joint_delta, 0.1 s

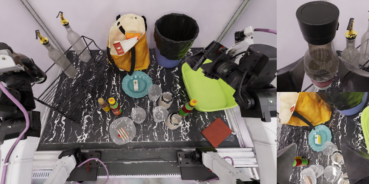R joints 2 67 83 -37 -13 30, 341 -233 384, 90 27 -35, 5 -85 -53, 86. L joints 12 53 56 8 -10 14, 329 416 419, 91 37 18, 40 -89 -21, 61. Camera 28 -13 780, 43 1 -90, -1 -100 -2

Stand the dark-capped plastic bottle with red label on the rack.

L498494479513498500460
